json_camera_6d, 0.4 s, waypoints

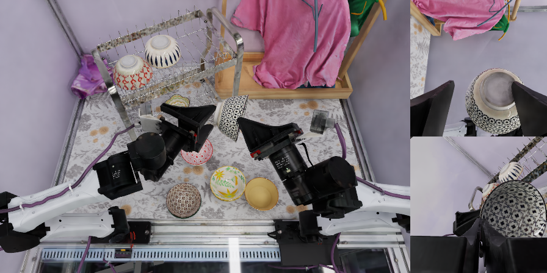R 85 -32 586, -44 -87 23, 49 -1 87, 2. L 6 -44 673, 51 -72 47, 5 -52 -85, 77. Camera 965, -1 -50 -87
{"right": {"position": [0.085, -0.032, 0.586], "rotation": [0.756, -0.496, -0.427, 0.487, -0.009, 0.873], "gripper": 0.002}, "left": {"position": [0.006, -0.044, 0.673], "rotation": [-0.859, -0.456, 0.232, 0.046, -0.522, -0.852], "gripper": 0.077}}

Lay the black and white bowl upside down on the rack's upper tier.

{"right": {"position": [0.081, -0.030, 0.588], "rotation": [0.747, -0.510, -0.426, 0.487, -0.017, 0.873], "gripper": 0.000}, "left": {"position": [0.013, -0.048, 0.653], "rotation": [-0.838, -0.466, 0.285, -0.013, -0.504, -0.864], "gripper": 0.078}}
